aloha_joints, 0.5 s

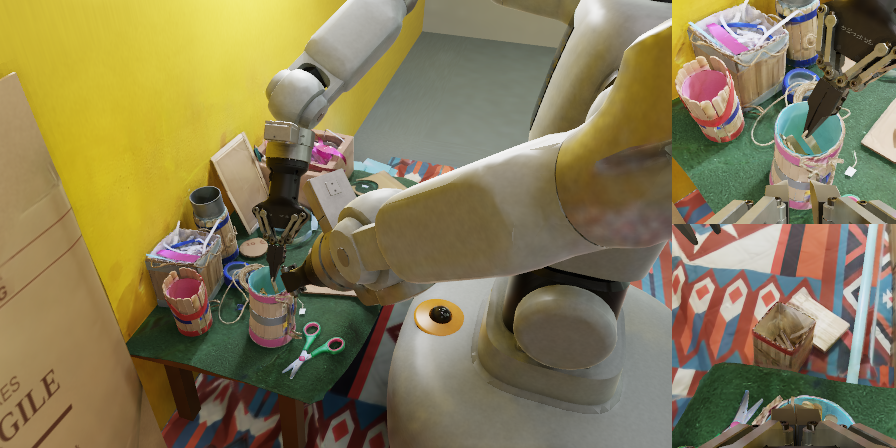R joints 27 72 -88 84 67 -15 -32, 452 153 149, -9 63 -77, 99 16 1, 1. L joints 70 29 -4 -134 -92 5 1, 384 228 228, 53 -42 -74, -62 -78 0, 15. Camera 136 758 789, 26 -74 -62, -95 -33 0
[1.217, 0.509, -0.072, -2.337, -1.599, 0.086, 0.012, 0.14, 0.475, 1.254, -1.538, 1.465, 1.174, -0.268, -0.555, 0.01]

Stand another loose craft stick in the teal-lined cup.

[1.217, 0.509, -0.072, -2.337, -1.599, 0.086, 0.012, 0.15, 0.451, 1.259, -1.543, 1.453, 1.162, -0.254, -0.550, 0.00]
